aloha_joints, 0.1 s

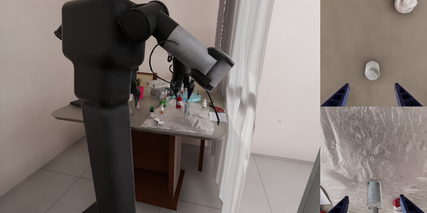R joints -30 -52 28 -135 -47 99 137, 324 -180 138, 22 6 -97, -25 97 0, 60. L joints -62 55 -78 -124 60 78 -37, 243 134 52, 3 2 -100, 64 -77 1, 55. Camera -519 -638 442, 76 55 -35, 59 -81 0
[-1.077, 0.959, -1.361, -2.163, 1.048, 1.365, -0.647, 0.53, -0.524, -0.902, 0.492, -2.358, -0.813, 1.727, 2.386, 0.58]

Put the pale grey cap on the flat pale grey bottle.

[-1.077, 0.959, -1.361, -2.163, 1.048, 1.365, -0.647, 0.54, -0.507, -0.892, 0.505, -2.338, -0.768, 1.675, 2.386, 0.59]
